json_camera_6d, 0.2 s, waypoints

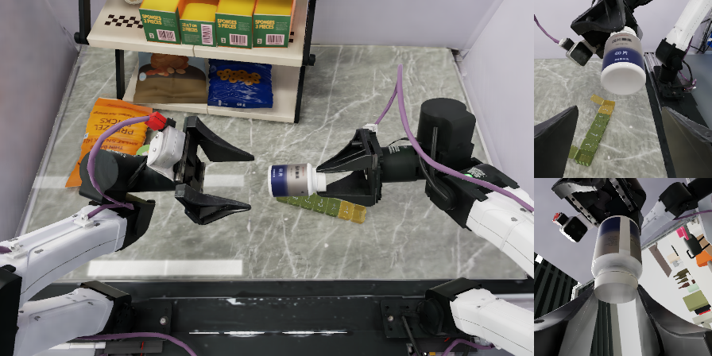R 89 0 529, -98 5 17, 13 86 49, 38. L -37 1 544, 99 -5 -15, -3 89 -46, 85. Camera 755, 2 -45 -89
{"right": {"position": [0.089, 0.000, 0.529], "rotation": [0.122, -0.502, 0.856, 0.125, 0.864, 0.488], "gripper": 0.038}, "left": {"position": [-0.037, 0.001, 0.544], "rotation": [-0.157, -0.458, -0.875, -0.028, 0.887, -0.460], "gripper": 0.085}}

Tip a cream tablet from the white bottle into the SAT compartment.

{"right": {"position": [0.086, -0.005, 0.527], "rotation": [0.117, -0.525, 0.843, 0.119, 0.850, 0.513], "gripper": 0.000}, "left": {"position": [-0.037, 0.002, 0.544], "rotation": [-0.157, -0.459, -0.875, -0.028, 0.887, -0.460], "gripper": 0.085}}
